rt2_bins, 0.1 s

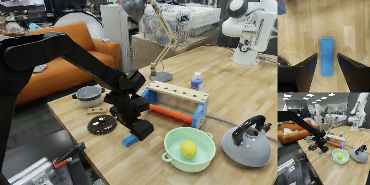R 432 34 33, 28 -4 -96, -18 -98 -1, 44. Camera 96 -318 471, 63 61 -49, 68 -74 -5

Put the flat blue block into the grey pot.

0 129 128 125 128 128 128 123
